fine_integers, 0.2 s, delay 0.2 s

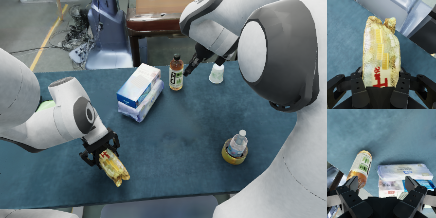R 589 -183 219, 22 36 -91, -84 54 0, 85. L 275 150 85, -28 -20 -94, -60 80 0, 51. Camera -77 -28 799, 62 -4 -78, -8 -100 -1
58909,-18305,21852,-13142,24124,2948,8497,27490,15027,8546,8897,-26598,1542,5100

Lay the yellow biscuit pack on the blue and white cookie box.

58914,-18317,21847,-13122,24131,2927,8480,27599,15178,8927,8893,-26604,1509,5100
